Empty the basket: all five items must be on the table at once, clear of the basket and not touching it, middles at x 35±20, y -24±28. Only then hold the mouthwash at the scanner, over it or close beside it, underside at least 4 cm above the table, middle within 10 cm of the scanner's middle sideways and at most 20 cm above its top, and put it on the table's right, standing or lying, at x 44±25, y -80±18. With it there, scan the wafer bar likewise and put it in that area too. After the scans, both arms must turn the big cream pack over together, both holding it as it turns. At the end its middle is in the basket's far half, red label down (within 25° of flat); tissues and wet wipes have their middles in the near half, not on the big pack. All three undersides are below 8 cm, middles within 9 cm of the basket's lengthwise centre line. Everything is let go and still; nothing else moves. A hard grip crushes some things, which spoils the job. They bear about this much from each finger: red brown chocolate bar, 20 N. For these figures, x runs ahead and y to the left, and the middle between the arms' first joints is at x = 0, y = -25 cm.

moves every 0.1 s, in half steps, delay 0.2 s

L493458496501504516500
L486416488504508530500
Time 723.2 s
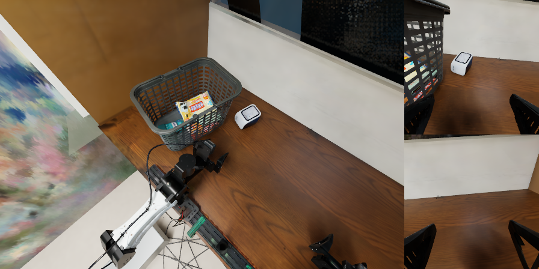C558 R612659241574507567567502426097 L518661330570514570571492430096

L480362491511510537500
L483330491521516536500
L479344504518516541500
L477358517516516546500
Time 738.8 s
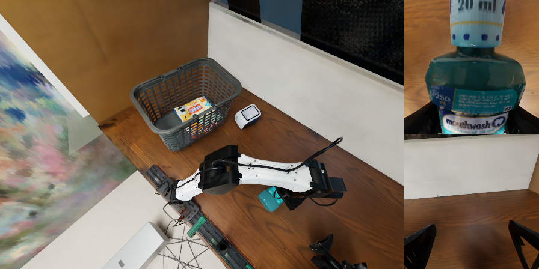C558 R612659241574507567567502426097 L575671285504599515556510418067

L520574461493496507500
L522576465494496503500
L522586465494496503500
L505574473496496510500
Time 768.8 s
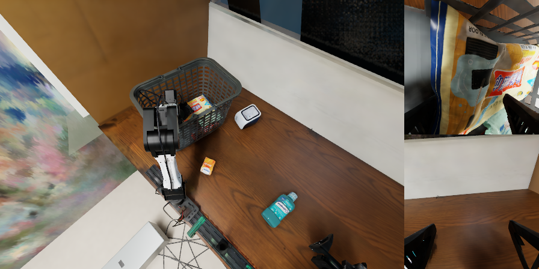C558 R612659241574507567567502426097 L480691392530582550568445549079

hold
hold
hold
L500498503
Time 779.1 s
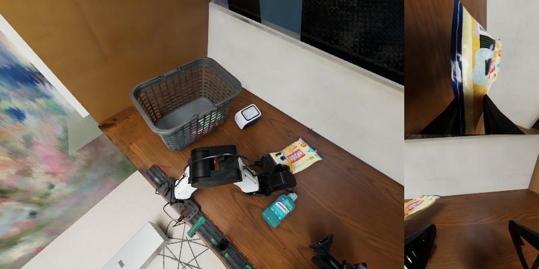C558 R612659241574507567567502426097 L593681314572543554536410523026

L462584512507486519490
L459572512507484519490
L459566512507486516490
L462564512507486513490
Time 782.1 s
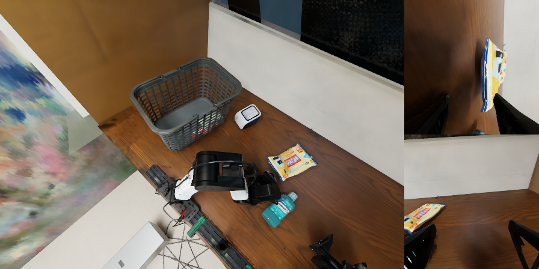C558 R612659241574507567567502426097 L575694309563551559548415522056

L458364535514508503538
L460364550515514510517
L464362557517520514500
L474352559517528514500
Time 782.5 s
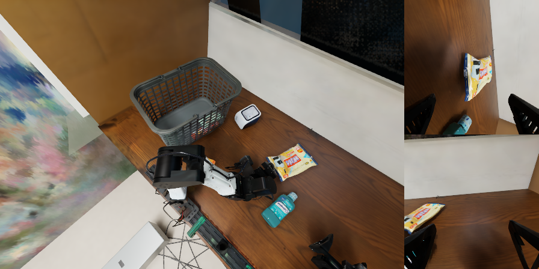C558 R612659241574507567567502426097 L564676314560552561553417518093

L485340556518534513500
L483340558518540516500
L479346559519544520500
L475348560521548522500
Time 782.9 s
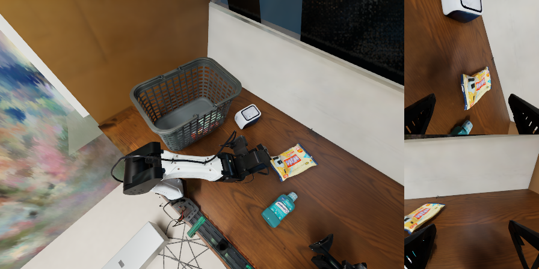C558 R612659241574507567567502426097 L554657328555560558569428509093

L471348559521550522500
L465352562522552520500
L464358566522554520500
L461376571521554522500
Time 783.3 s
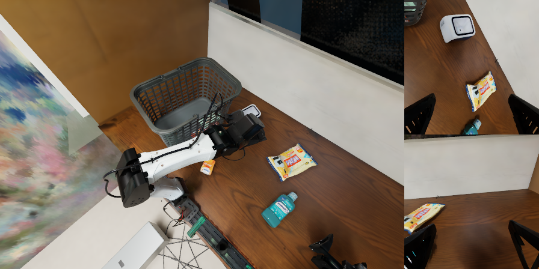C558 R612659241574507567567502426097 L545641339552567553580440497093

L459388576521554522500
L463404569520552514500
L469418560520548509500
L472430552518544507500
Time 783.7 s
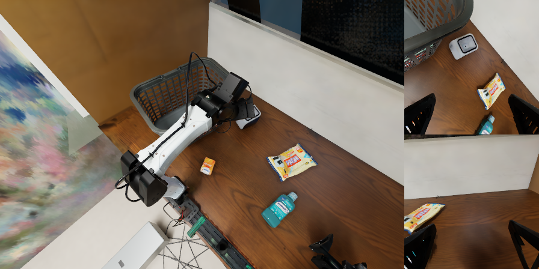C558 R612659241574507567567502426097 L534628354548574547587454484093

L487442535518536502500
L482450539518534502500
L471458545516532502500
L459462562515532505500
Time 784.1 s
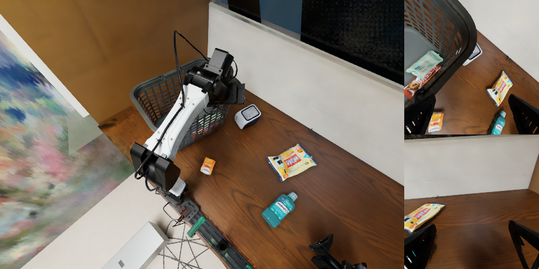C558 R612659241574507567567502426097 L528624362549577541587460471093

L475464546516528502500
L478472543517530500500
L471478545516532502500
L458484557514532503500
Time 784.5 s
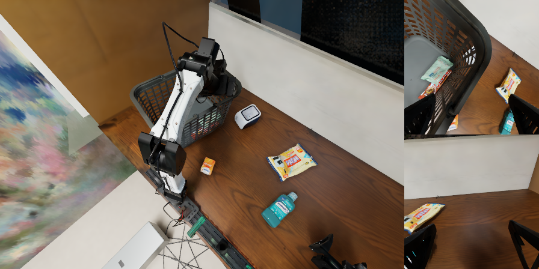C558 R612659241574507567567502426097 L520625371548580536586464464093

L472484546514528500500
L475492541516532499500
L474498539516534499500
L464508549514536500500
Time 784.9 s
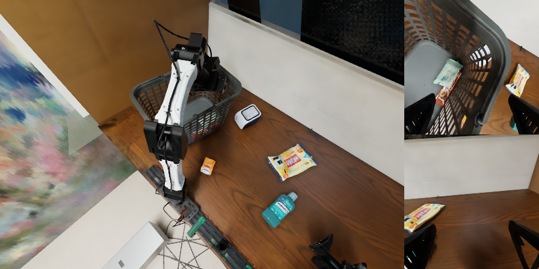C558 R612659241574507567567502426097 L513629378548583530584468457093

L475504538513530499500
L483514531513532499500
L484520527513536499500
L480530531511538500500
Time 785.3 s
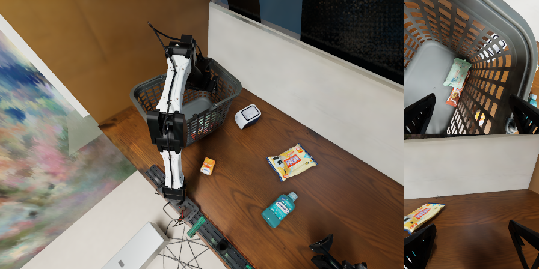C558 R612659241574507567567502426097 L506636384548585523580469448093

L483546528508540500500
L490554521506542500500
L495554515506542500500
L503560509504538499500
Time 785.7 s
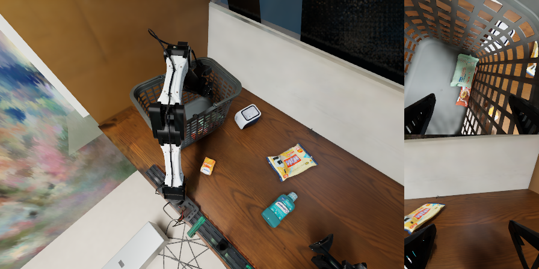C558 R612659241574507567567502426097 L502647387547587512571470437093

L506564503503536497500
L507572499501534499500
L507550502503526497500
L511554500501522499500
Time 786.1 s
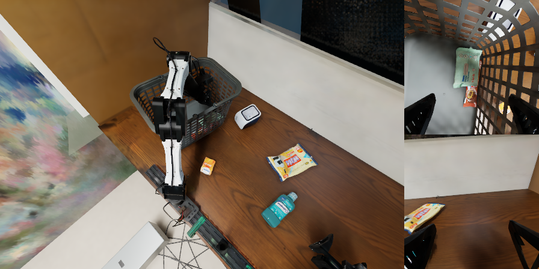C558 R612659241574507567567502426097 L502659387546589501560469426093

L516558499503520497500
L518564496501520499500
L519554493499518499500
L520544498500514497500
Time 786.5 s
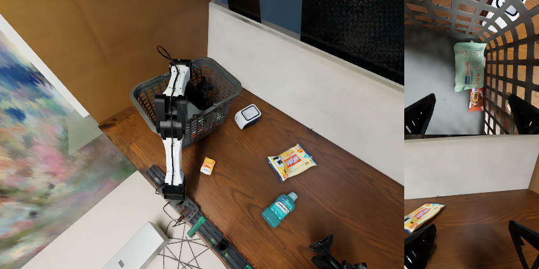C558 R612659241574507567567502426097 L503671386545589495554468422093

L517534503504508496500
L517530503504506496500
L517526500503504494500
L517520503503504494500
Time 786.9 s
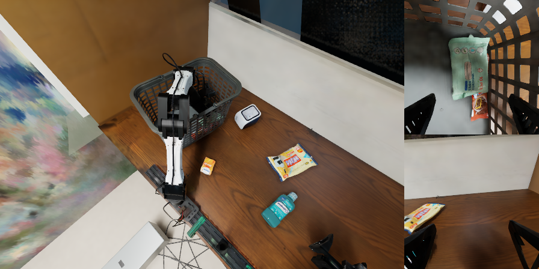C558 R612659241574507567567502426097 L504677386544589493552468421093

L516516502501504496500
L514514503
L514516503
L514518503
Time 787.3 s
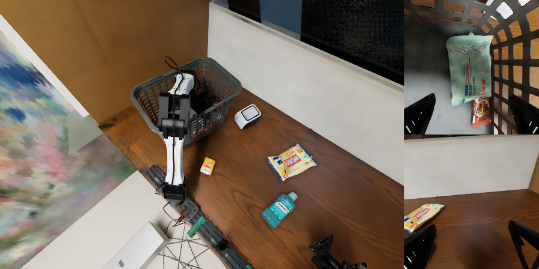C558 R612659241574507567567502426097 L505680385544589493551469420093

L514514503
L511508503
L510502504
L510500504
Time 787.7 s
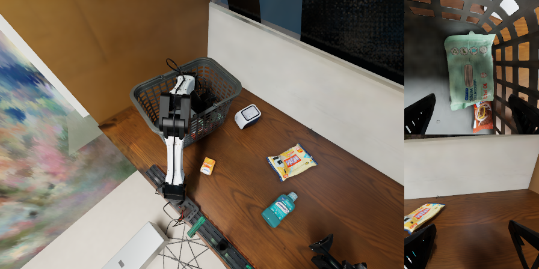C558 R612659241574507567567502426097 L506682385544589493551469420093

L510500504
L510500504
L508500503
L507500502
L507498502
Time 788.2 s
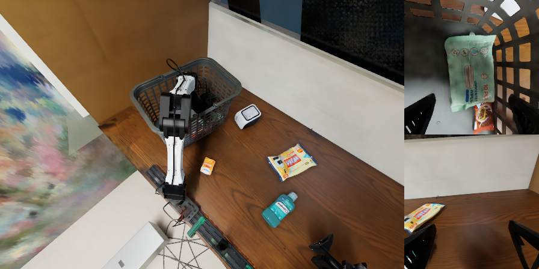C558 R612659241574507567567502426097 L506682386544589493550469419093

L506498500
L506498500
hold
hold
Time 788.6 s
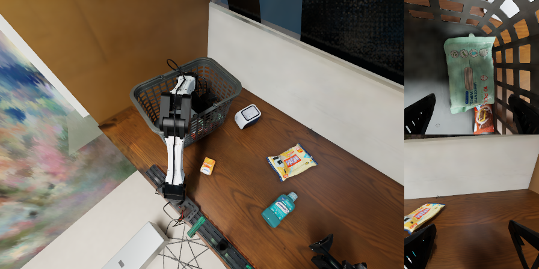C558 R612659241574507567567502426097 L507682386545589493550469419093

hold
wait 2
L510522496499488504500
L521546493497476506500
L521546488493478507500
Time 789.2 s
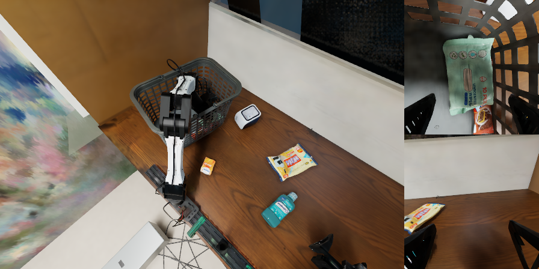C558 R612659241574507567567502426097 L507684386546589495550469419093

L513526493494484506500
L501508507500490506500
L496506507501492504500
L496504504500496506495
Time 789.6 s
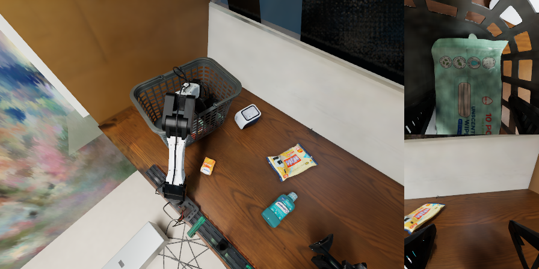C558 R612659241574507567567502426097 L512691385546589495556467424093

L493504501500496506495
L493500501500498506492
L493502501500498506492
L491500503500498506492
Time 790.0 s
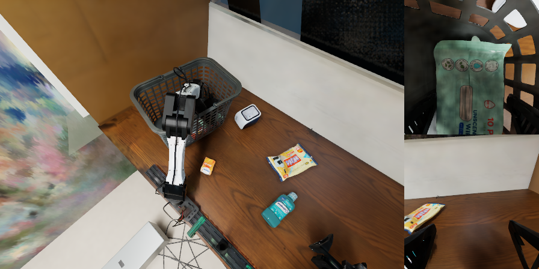C558 R612659241574507567567502426097 L512692385546589496557467425086

L491502503500498506492
L494500503501498504492
L496500501500498503492
L499498501501500501492
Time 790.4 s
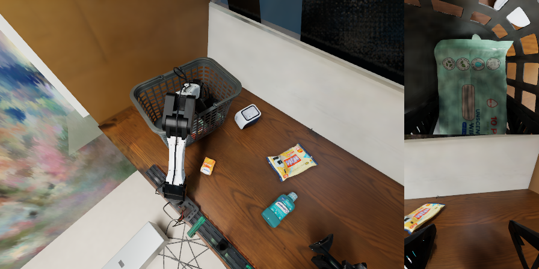C558 R612659241574507567567502426097 L511692385545589496558468425074

L499498501501500501492
L500498500500500500492
L501496501500500500492
L501496501500500500495
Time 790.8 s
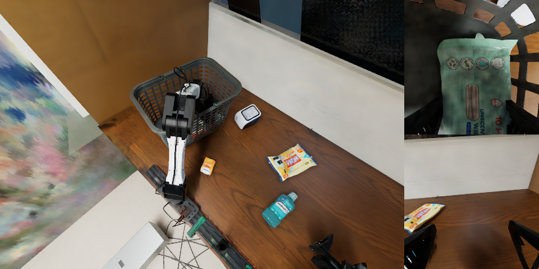C558 R612659241574507567567502426097 L511692385544590496558469425067

L501496501501500499495
L500478511501500499506
L500460517
L494424525
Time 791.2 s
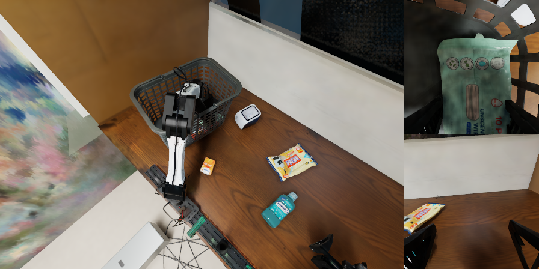C558 R612659241574507567567502426097 L511692385544590496558468425066

L488396531507500499500
L491420528510502499500
L492454527513502499500
L491480517509502497500
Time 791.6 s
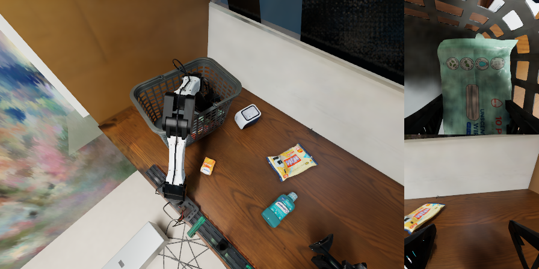C558 R612659241574507567567502426097 L511680386543590494558467426066

L490486513507502499500
L491486514507502499500
L491484514507500499500
L493486513507500499500
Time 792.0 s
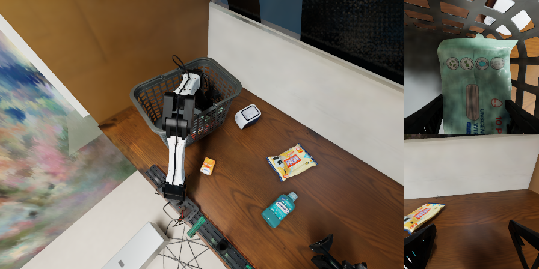C558 R612659241574507567567502426097 L511679387543590494558467426066

L496492507
L499494504
L501494501
L500494500
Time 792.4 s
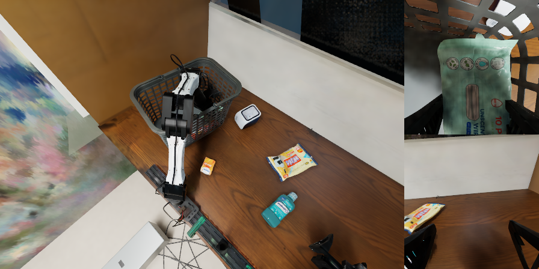C558 R612659241574507567567502426097 L510678388544590496558468425066

L500494500
L500494500
L500494500
L500494500
L500494500
L500494500
L500494500
L500494500
L489448503508498500500
L477404505516496502500
L472364511528494503500
L473350515537494503500
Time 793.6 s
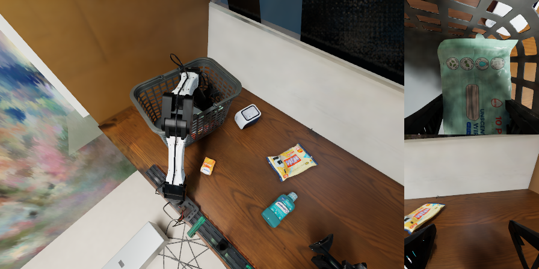C558 R612659241574507567567502426097 L508670388544590500559471425066

L480354505535494505500
L485366495531494506500
L495376483527492508500
L500376475527490508500
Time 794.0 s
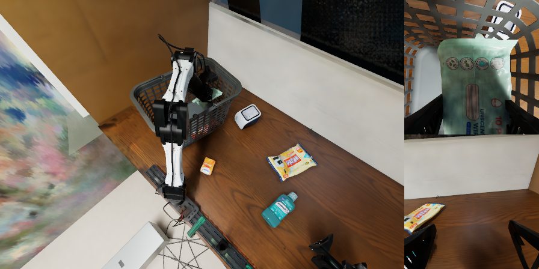C558 R612659241574507567567502426097 L505647388543589517561486422066

L519384456525490506500
L533392443524490505500
L546424433515492505500
L548450437508492506500
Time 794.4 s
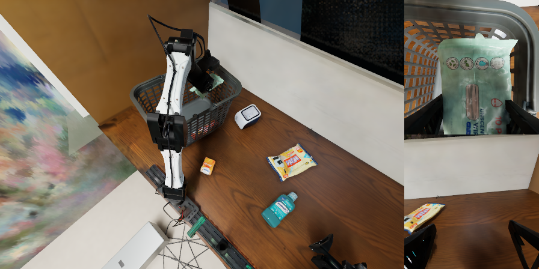C558 R612659241574507567567502426097 L506625382540585533563501422066

L545474440503490506500
L527498465496490507500
L528514462493490507500
L538528455491492508500
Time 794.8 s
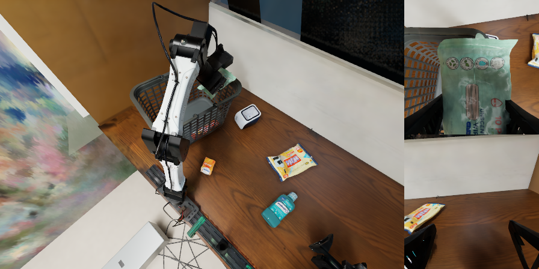C558 R612659241574507567567502426097 L514614370540582541563508422066

L549530441491494508500
L549536441493492507500
L546548447491490508500
L546562450490490510500
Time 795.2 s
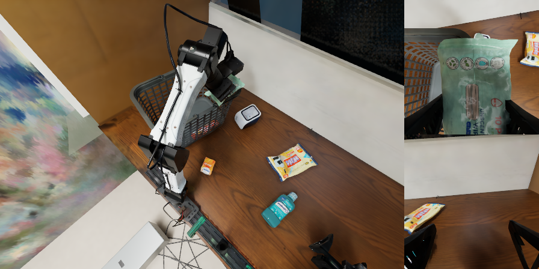C558 R612659241574507567567502426097 L522615360539583540561509421066

L542578460488490511500
L536588465490488513500
L530594468488488514500
L520574478490488513500
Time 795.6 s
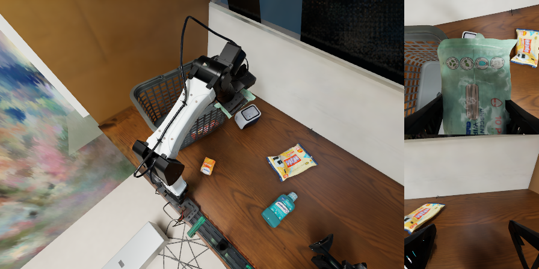C558 R612659241574507567567502426097 L530622351538585538560509420066

L516578485491488511500
L517586489494490511500
L519602482491492514500
L513586485491492514500
